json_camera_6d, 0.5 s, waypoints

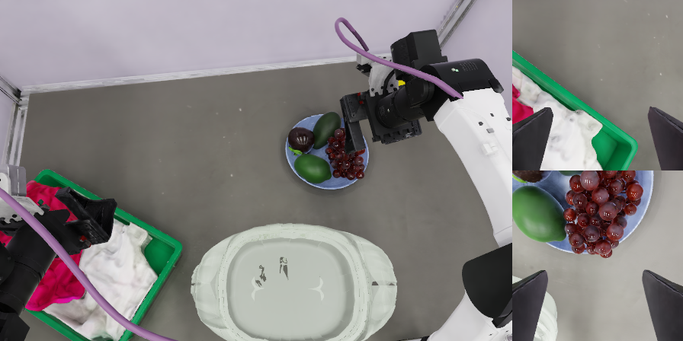R 226 -61 678, -21 10 97, 95 -23 22, 86. L -281 61 545, 3 -64 77, 95 -22 -22, 87. Camera 757, 0 -38 -93
{"right": {"position": [0.226, -0.061, 0.678], "rotation": [-0.246, -0.968, 0.043, 0.947, -0.230, 0.222], "gripper": 0.086}, "left": {"position": [-0.281, 0.061, 0.545], "rotation": [-0.308, -0.735, -0.604, 0.951, -0.216, -0.222], "gripper": 0.087}}

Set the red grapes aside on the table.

{"right": {"position": [0.221, -0.048, 0.718], "rotation": [-0.299, -0.953, 0.042, 0.927, -0.280, 0.248], "gripper": 0.087}, "left": {"position": [-0.281, 0.060, 0.545], "rotation": [-0.308, -0.735, -0.604, 0.951, -0.215, -0.222], "gripper": 0.087}}
